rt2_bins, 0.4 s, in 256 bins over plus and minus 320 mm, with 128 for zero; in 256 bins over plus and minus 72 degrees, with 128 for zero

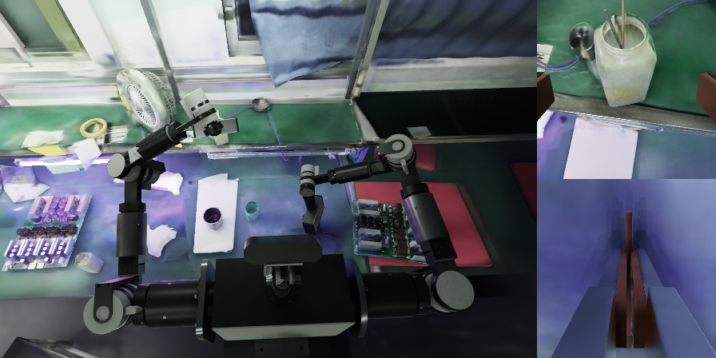R 359 -194 20, -10 -24 -96, 92 -38 0, 2. L 593 196 439, 70 10 -70, 14 -99 0, 74. Camera -179 34 1245, 55 -1 -83, -4 -100 -1

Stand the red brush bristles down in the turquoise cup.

0 128 128 148 128 128 128 255 128 128 128 128 128 128 1
